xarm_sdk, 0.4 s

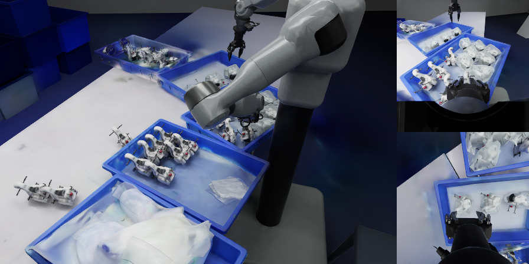R 346 -667 143, 11 -8 -99, 60 80 0, 78. L 178 -109 99, 8 -66 -75, -99 -11 -1, 24. Camera 90 1039 923, 21 -76 -62, -96 -28 1
right.set_servo_cartesian([345.7, -667.3, 143.2, 179.9, 8.0, 142.9])
right.set_gripper_position(746)
left.set_servo_cartesian([178.2, -108.6, 99.0, -179.5, -41.8, -83.9])
left.set_gripper_position(228)

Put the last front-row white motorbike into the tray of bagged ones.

left.set_servo_cartesian([175.7, -109.1, 85.9, -179.6, -41.9, -84.2])
left.set_gripper_position(0)
